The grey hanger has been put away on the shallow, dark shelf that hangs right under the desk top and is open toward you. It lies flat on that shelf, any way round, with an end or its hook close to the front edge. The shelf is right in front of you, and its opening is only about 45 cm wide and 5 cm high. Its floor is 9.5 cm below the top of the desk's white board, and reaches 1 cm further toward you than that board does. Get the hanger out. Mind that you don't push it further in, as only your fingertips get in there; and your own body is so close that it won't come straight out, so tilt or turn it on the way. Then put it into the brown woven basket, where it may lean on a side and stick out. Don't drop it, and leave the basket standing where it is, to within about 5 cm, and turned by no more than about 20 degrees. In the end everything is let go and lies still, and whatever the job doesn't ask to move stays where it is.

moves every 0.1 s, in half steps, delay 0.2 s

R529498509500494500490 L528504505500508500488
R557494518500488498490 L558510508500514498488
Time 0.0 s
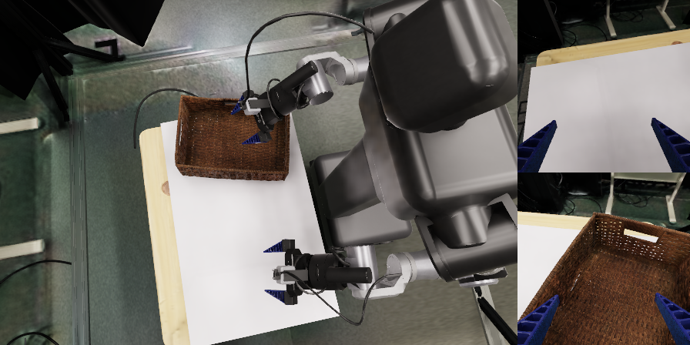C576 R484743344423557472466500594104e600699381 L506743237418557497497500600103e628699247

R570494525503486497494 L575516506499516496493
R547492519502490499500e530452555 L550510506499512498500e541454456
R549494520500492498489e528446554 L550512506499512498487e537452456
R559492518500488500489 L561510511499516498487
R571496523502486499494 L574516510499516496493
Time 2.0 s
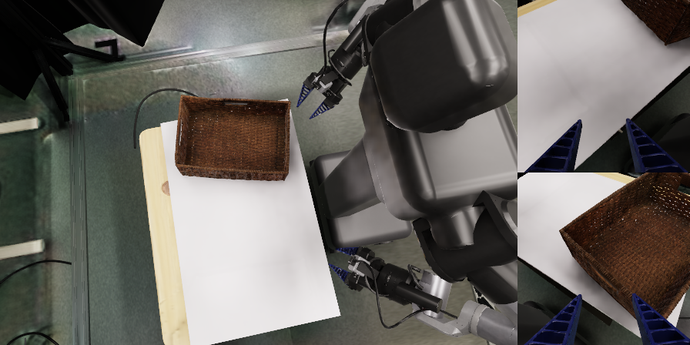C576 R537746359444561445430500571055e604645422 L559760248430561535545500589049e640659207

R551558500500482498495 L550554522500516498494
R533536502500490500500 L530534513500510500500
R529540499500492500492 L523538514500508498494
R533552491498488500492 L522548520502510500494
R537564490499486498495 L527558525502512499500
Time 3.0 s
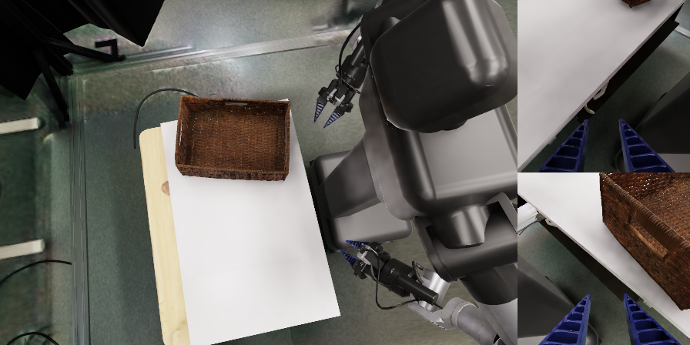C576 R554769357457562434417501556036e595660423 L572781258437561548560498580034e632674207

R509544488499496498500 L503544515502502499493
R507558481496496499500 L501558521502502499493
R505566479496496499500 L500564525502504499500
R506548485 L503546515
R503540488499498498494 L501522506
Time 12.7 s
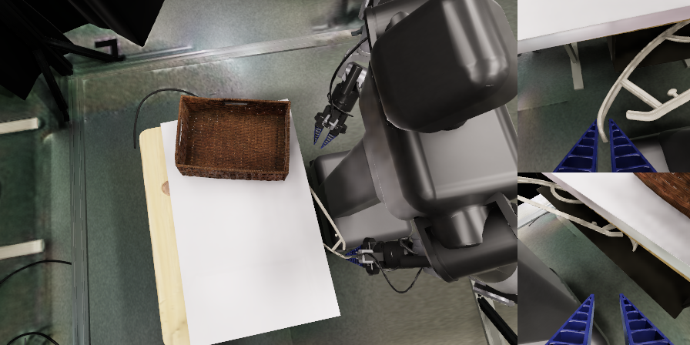C576 R557799348463560429413506550029e586688409 L581807247429570495497504600013e638691240

L507496498
hold
hold
hold
hold
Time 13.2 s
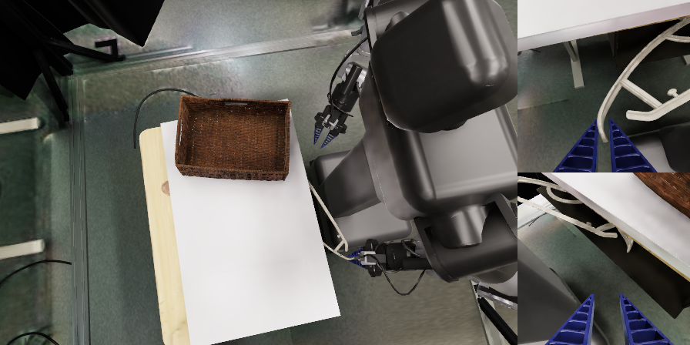C576 R557799348463560429413506550029e586688409 L582806246429570496498504600013e641688238

L526490486498502493490
L550478471497504489490
L550478471498502489490
L548470470504500484490
L556460464507500479490
L552456463512498474490
L535458475519494472490
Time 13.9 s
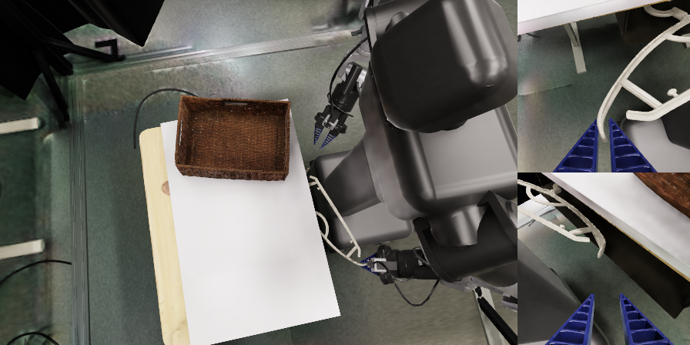C576 R557799348463560429413506550029e586688409 L594801240438579498500503600013e646679234

L516460483523494473490
L512464486523496473490
L507464489523496473490
L504464491523496473490
L498460493523500473490
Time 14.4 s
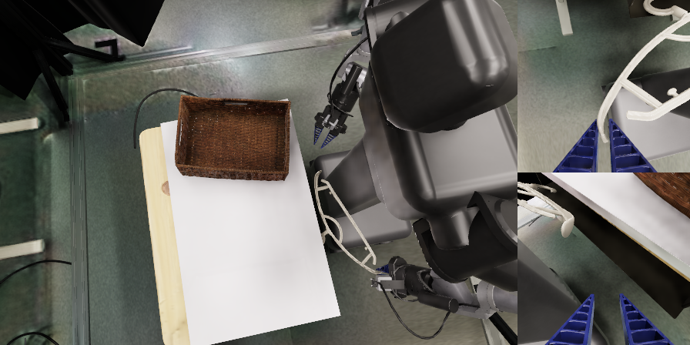C576 R557799348463560429413506550029e586688409 L603792236461591513495484599013e651664227

L495456495521502472490
L484442496521506472490
L480432499523510473490
L461416501519518480490
L448404502516522485490
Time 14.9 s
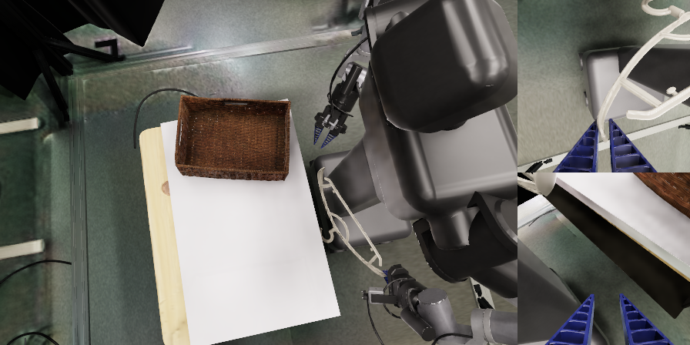C576 R557799348463560429413506550029e586688409 L604779235488594533488465593013e647658215

L427410505508524502490
L413424504503526515490
L420444509501522521490
L427464505496518524490
L433472506496514524490
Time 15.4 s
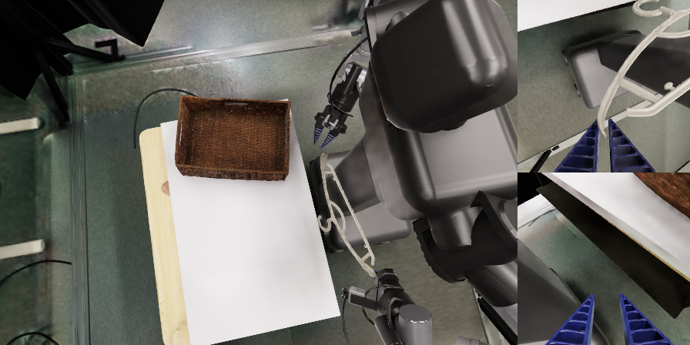C576 R557799348463560429413506550029e586688409 L588758237498590543505457590012e635650200

L426472507496514524490
L428474507496514524490
L430476510496514524490e492518498
L431478512497514522490e490524498
L428476516499512522490
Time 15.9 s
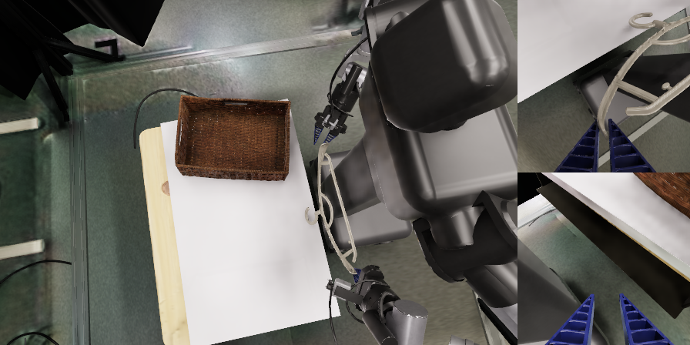C576 R557799348463560429413506550029e586688409 L569751239484590541527464589012e632651197

L428476518498512524490
L456486512499508514490
L455488516499508512490
L442484519496510516490
L431478522497514520490
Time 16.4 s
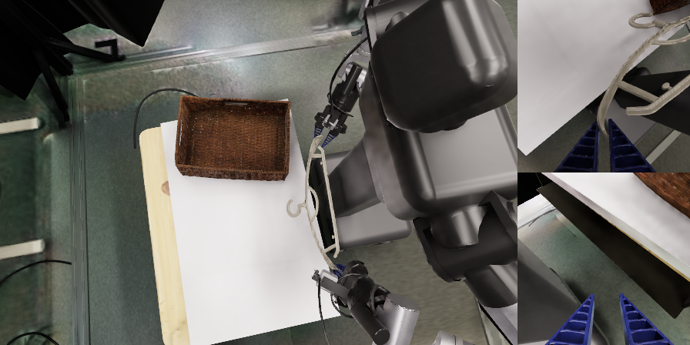C576 R557799348463560429413506550029e586688409 L555746242474587541541471587012e628656196

L453486517499510514490
L453488517499508512490
L441486525499510514490
L429482528496512518490
L454488520497508512490
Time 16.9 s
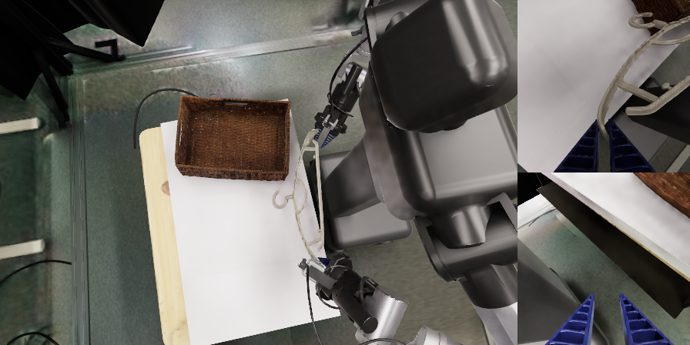C576 R557799348463560429413506550029e586688409 L542743246467585542552479583012e621662194

L456488522500508508490
L444488528498512510490
L429486530497512514490
L451490523498508508490
L453490524499508506490
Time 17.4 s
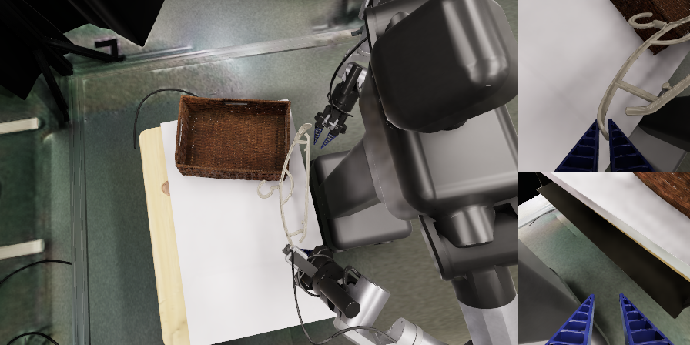C576 R557799348463560429413506550029e586688409 L526739253462582543562488577012e609672194

L444490530496510507490
L434486536496512509490
L455490526499508506490
L455492526499508506490
L445494532496512507490
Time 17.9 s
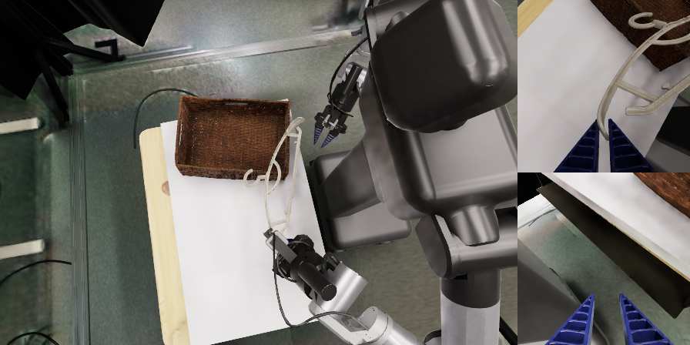C576 R557799348463560429413506550029e586688409 L514737259461581544568493573012e595679195

L435488538496514509490
L457492525497508505490
L457492527497508505490
L446492534496512507490
L434486542498512510490
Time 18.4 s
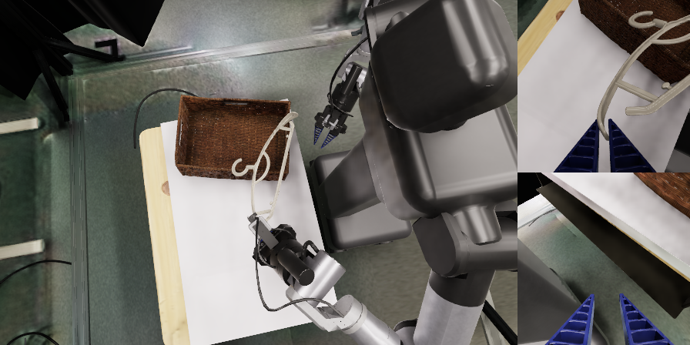C576 R557799348463560429413506550029e586688409 L502735266461580545575499566012e582683199

L457492527499508506490
L458492529499508506490
L448492537496512507490
L438488543497514512490
L459494527498508508490
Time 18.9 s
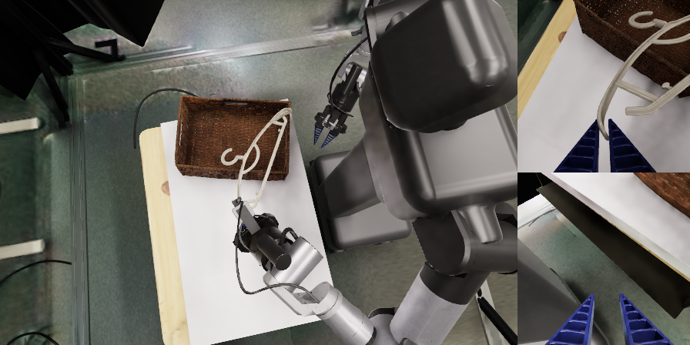C576 R557799348463560429413506550029e586688409 L490733275460579547581506559012e569685205

L460492529498508508490
L447490539500512510490
L437486547501512513490
L460492529500508508490
L461490532500510510490
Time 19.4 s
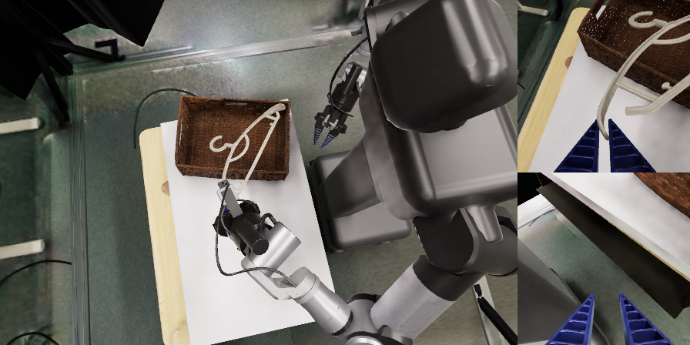C576 R557799348463560429413506550029e586688409 L477730284458576550586514550012e558686212

L451488540499512514490
L446486547501512515490
L460490531502508511490
L469492527502508509490
L471492528500508510490
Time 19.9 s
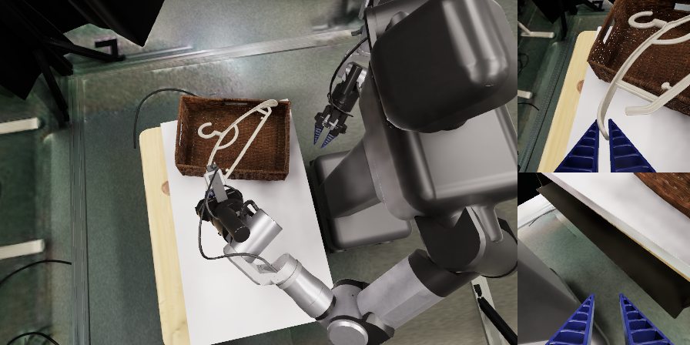C576 R557799348463560429413506550029e586688409 L465728293455571554588524541012e550685219

L473490526502506509490
L479492520502506507490
L482494516501504506490
L486494515501504506490
L488494514
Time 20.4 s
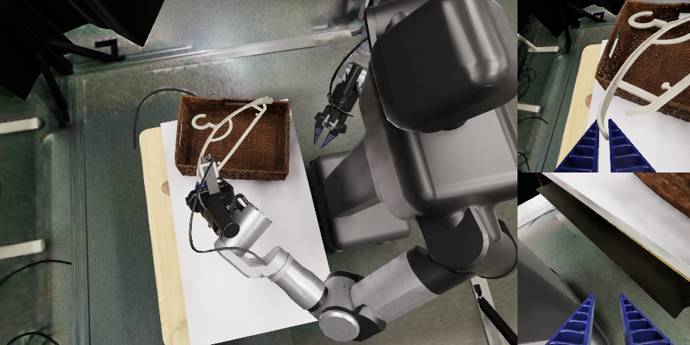C576 R557799348463560429413506550029e586688409 L459726299454568557588530536012e546684224

L489496510501502502490
L489494512501502504490
L489496512501502504490
L491496512
L494498507
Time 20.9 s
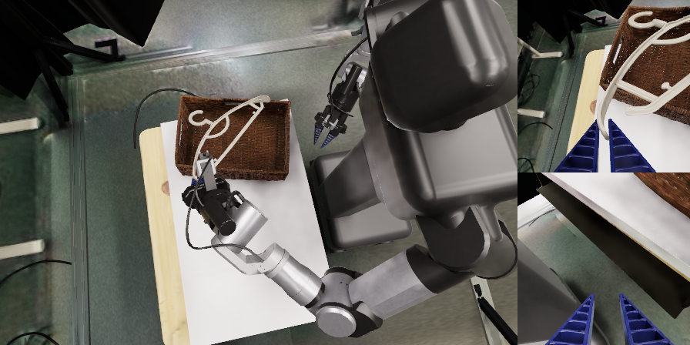C576 R557799348463560429413506550029e586688409 L456725301453566559588533534012e545684225

L497498503
hold
L499496504
L499496504
hold
hold
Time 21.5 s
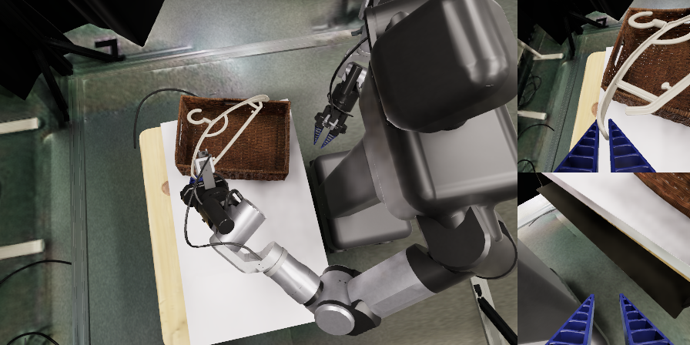C576 R557799348463560429413506550029e586688409 L455725302452565559588534534012e543683227

hold
L498516489494506492490
L497534479488510483490
L495554485484506480490
L500568502486502480490
L506558510490502483490
L506552510491500487490
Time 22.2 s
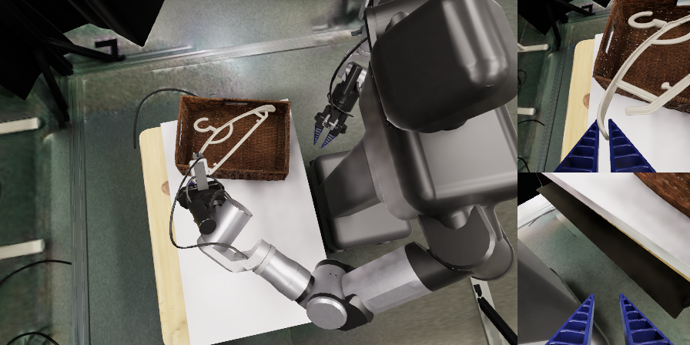C576 R557799348463560429413506550029e586688409 L455733300463574556593526527012e539680231

L505550514492498490490
L506548516492500490490
L503536511494500492490e484486523
L504528509495498495490e488486516
L502524500495498497490
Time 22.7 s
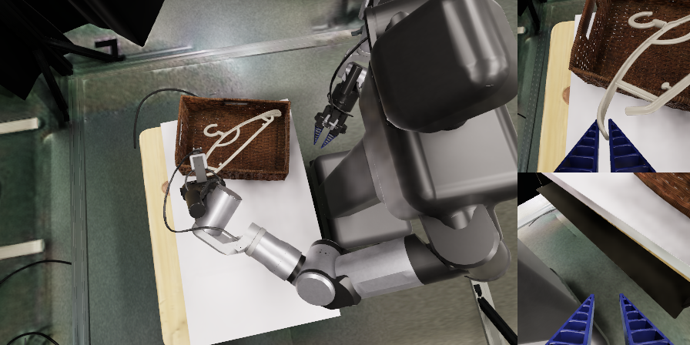C576 R557799348463560429413506550029e586688409 L457746305472582551595517525012e535679241

L503520503497500497490
L501516504497500497490
L501514504
L503512505499498498490
L503512505497498497490e493488504
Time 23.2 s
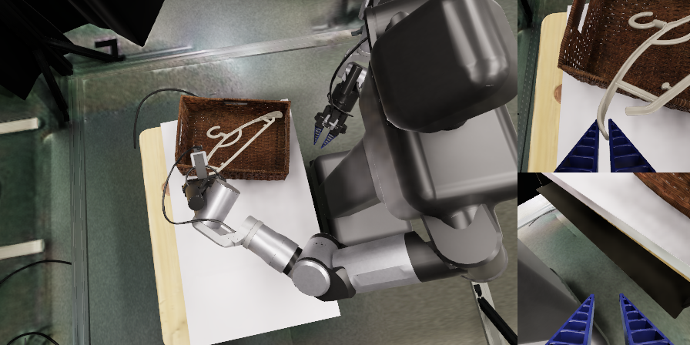C576 R557799348463560429413506550029e586688409 L457751306473584548595516526012e533677245

L503512505e490486506
L500508500
L499506494
L499502496
hold
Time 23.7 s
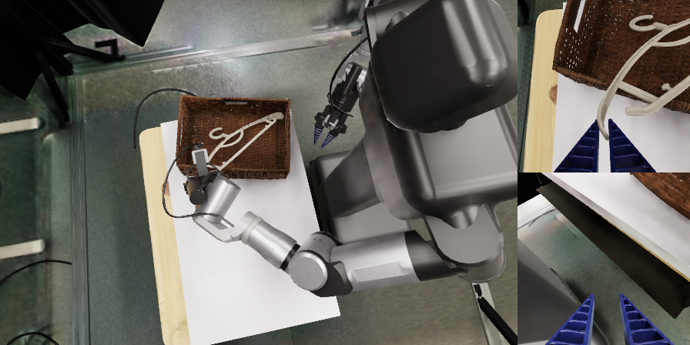C576 R557799348463560429413506550029e586688409 L458753308474585546595515526012e532676246

hold
hold
L500500498500500500516
L500500498500500500516
L499500498500500500512
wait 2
